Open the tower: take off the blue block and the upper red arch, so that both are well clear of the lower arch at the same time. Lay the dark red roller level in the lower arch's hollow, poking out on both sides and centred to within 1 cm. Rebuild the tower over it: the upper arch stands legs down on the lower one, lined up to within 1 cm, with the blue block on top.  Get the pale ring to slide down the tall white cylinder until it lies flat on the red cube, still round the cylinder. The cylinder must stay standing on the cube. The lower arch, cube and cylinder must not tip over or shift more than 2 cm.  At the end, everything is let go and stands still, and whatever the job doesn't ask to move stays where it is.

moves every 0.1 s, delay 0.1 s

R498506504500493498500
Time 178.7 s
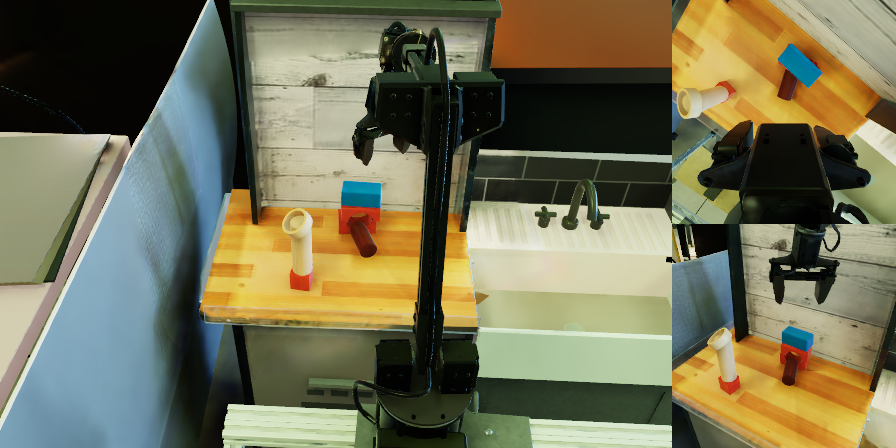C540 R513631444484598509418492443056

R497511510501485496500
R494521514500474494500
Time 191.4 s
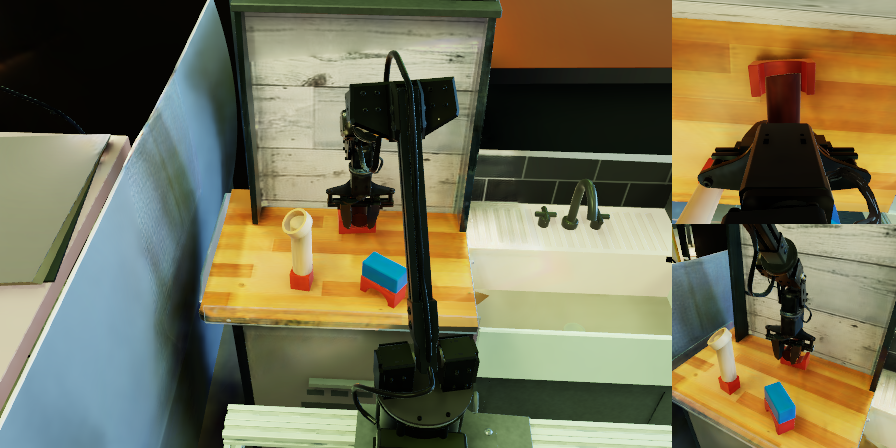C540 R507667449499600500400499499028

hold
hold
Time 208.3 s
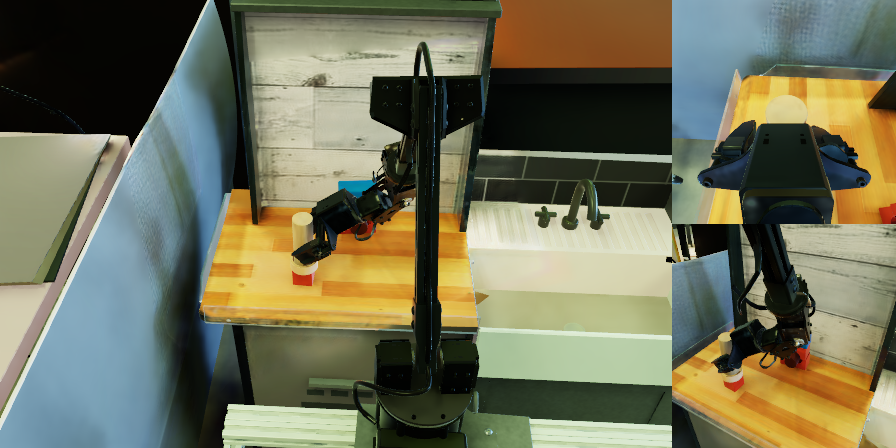C540 R484659429417556501499501400051

hold
hold
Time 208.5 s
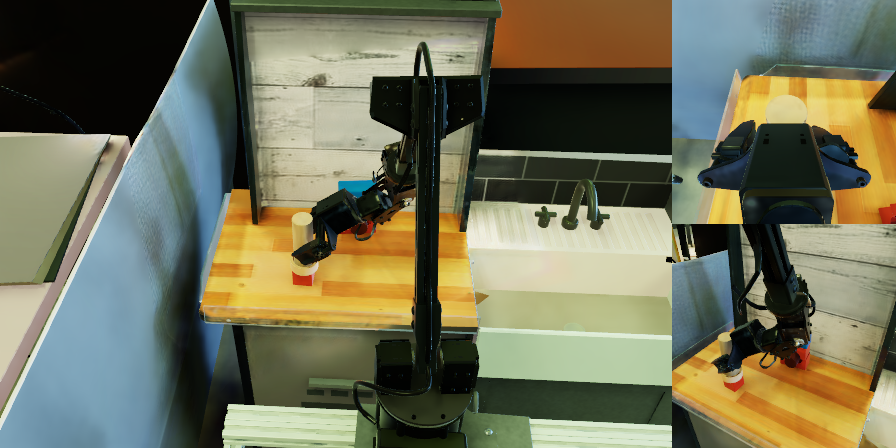C540 R484659429417556501500501400051

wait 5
R509492499
R518484499
R528478500
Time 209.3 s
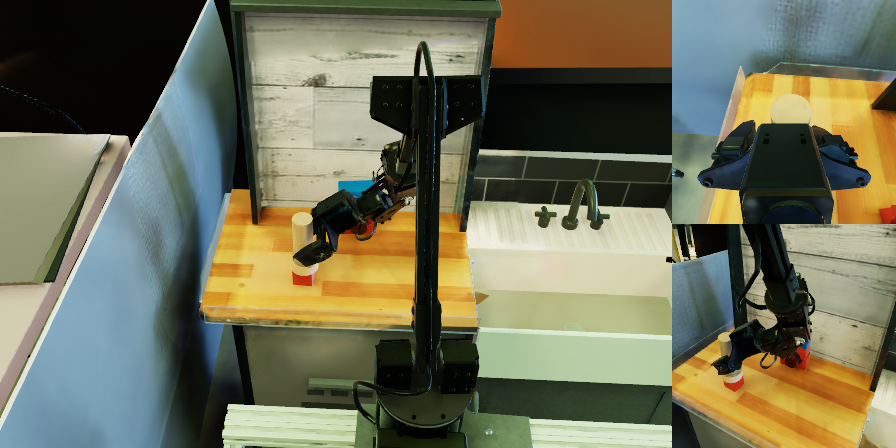C540 R486657427418557498504502400052

R540476503
R551480503500504500500
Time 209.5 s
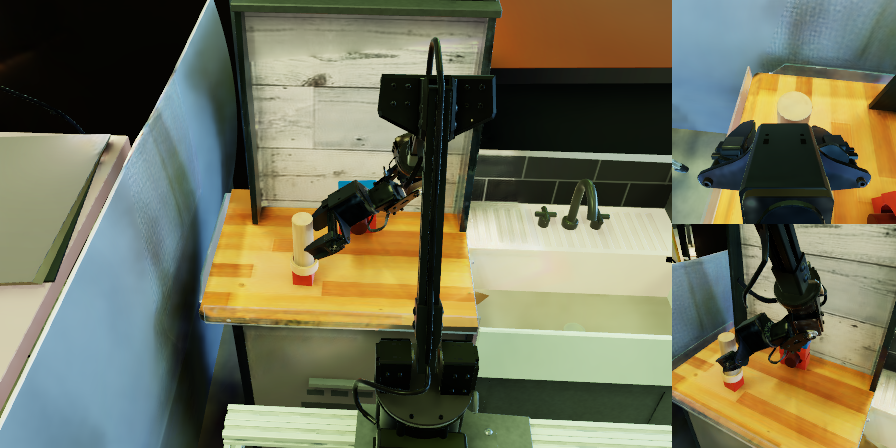C540 R493652427418557497505501400052

R556484502500504500500
R553488504500504500500
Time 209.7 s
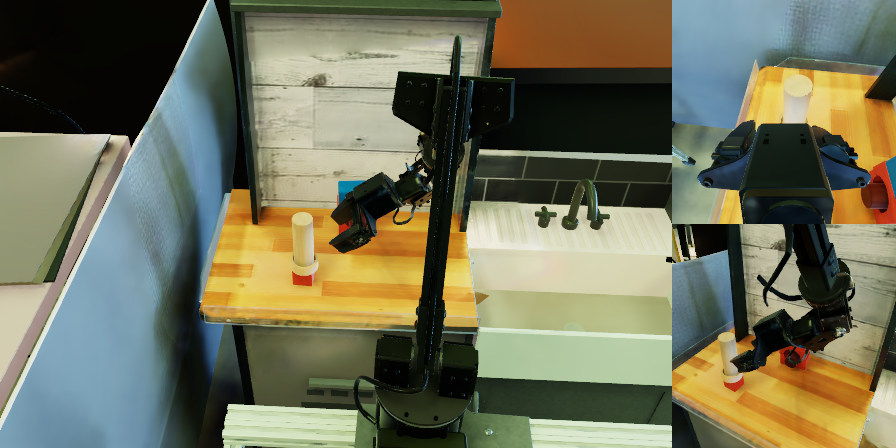C540 R500650426418557496506501400052

R546491503499504500500
R533494501499504501500
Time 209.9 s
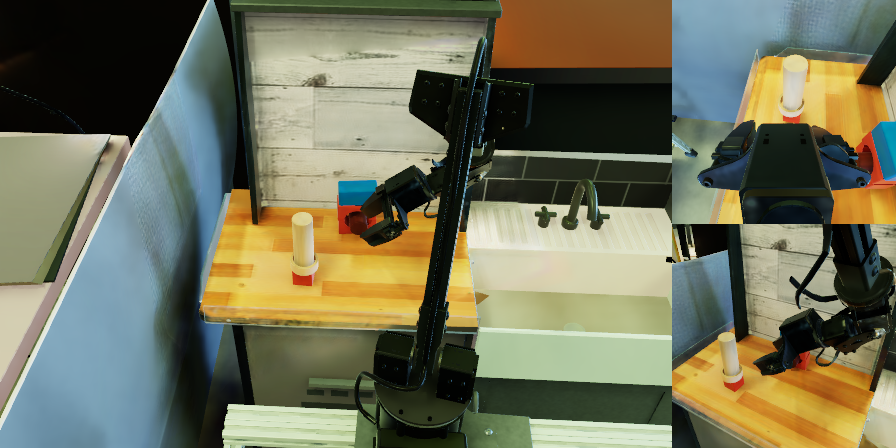C540 R509648427418557497505501400052

R523497500499504501500
R512500500
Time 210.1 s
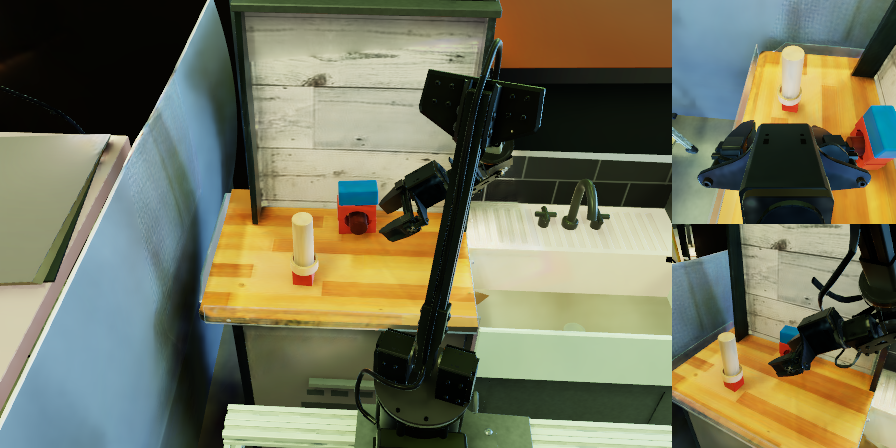C540 R515646427418557498503501400052

R506500501
R504500500
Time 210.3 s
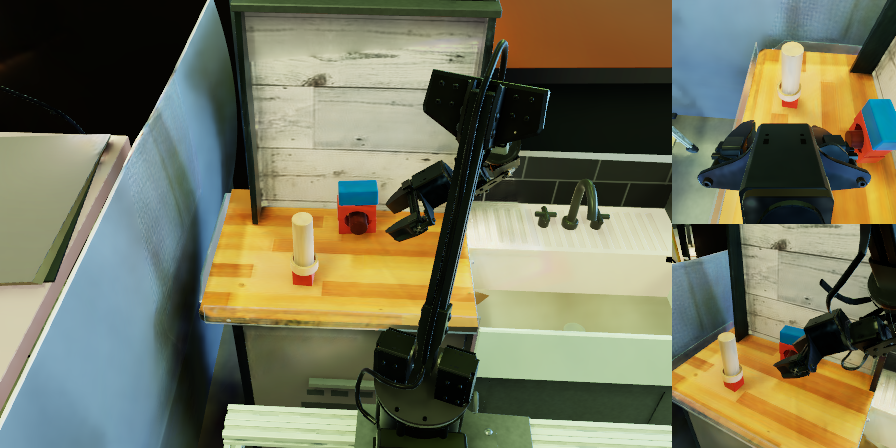C540 R516646427418557499503501400052

R503500501
R503500501
R503499500
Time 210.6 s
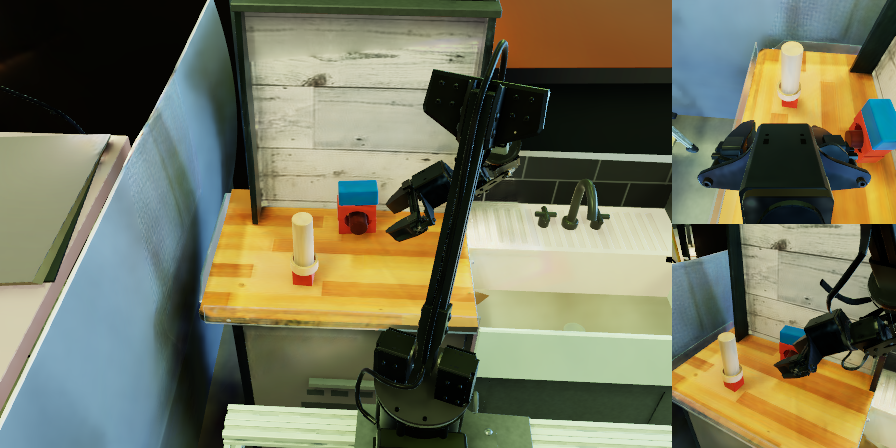C540 R516646427418557499503501400052

R502500500
hold
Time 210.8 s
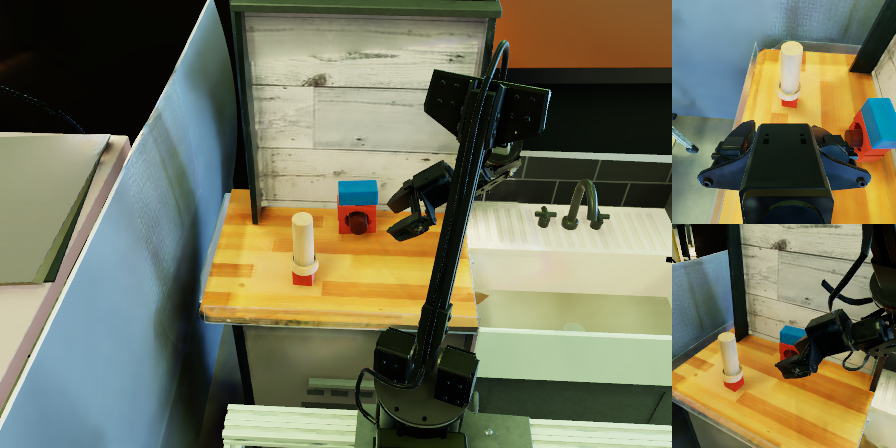C540 R517646427417556499502501400052

hold
hold
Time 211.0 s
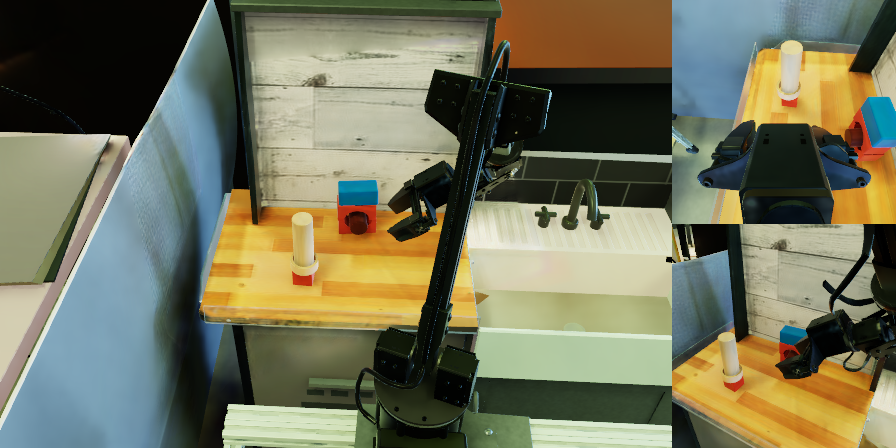C540 R517646427417556499502501400052

hold
hold
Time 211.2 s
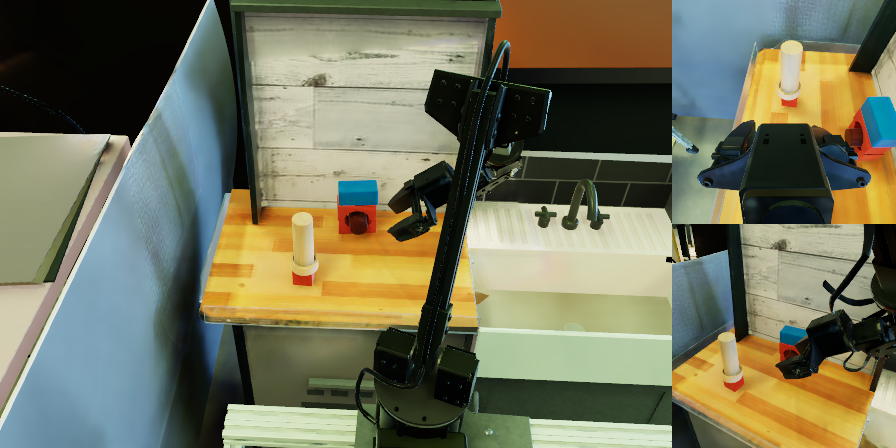C540 R517646427417556499502501400052

hold
hold
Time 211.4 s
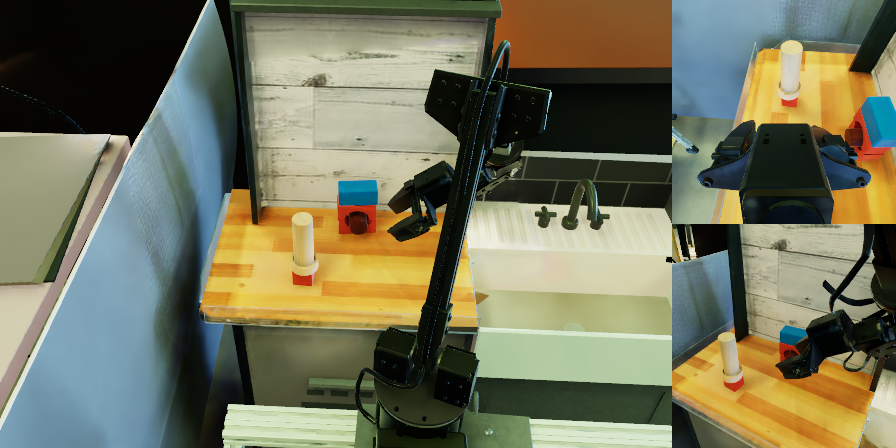C540 R517646427417556499502501400052

hold
hold
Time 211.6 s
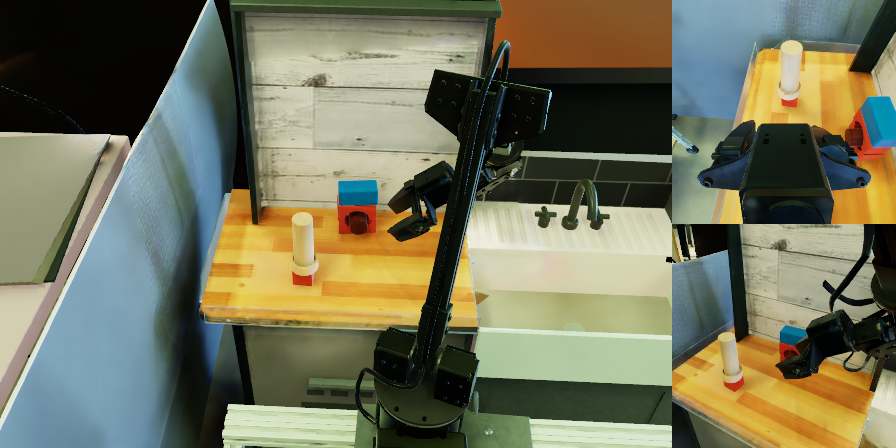C540 R517646427417556499502501400052

hold
hold
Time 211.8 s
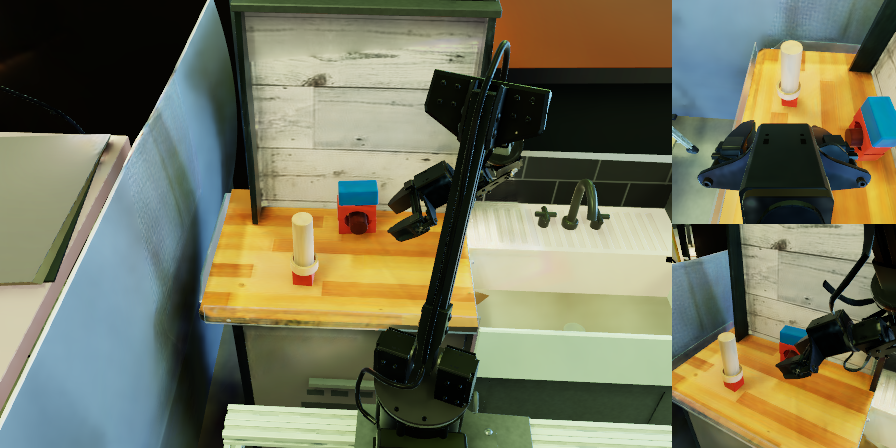C540 R517646427417556499502501400052

hold
hold
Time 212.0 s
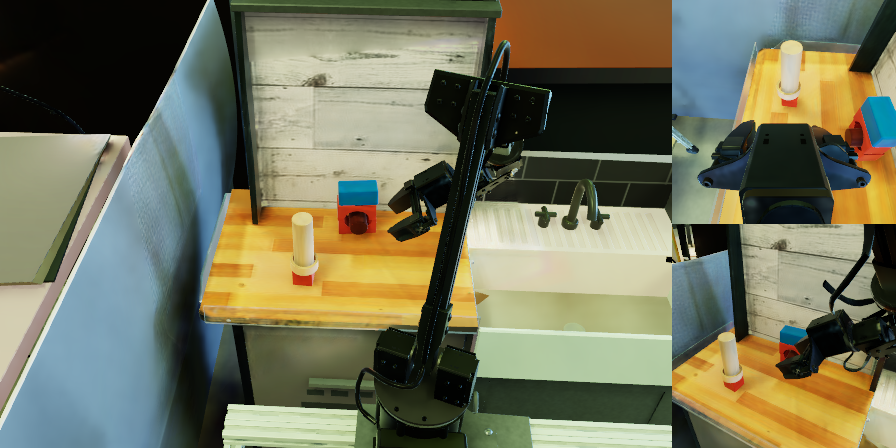C540 R517646427417556499502501400052

done
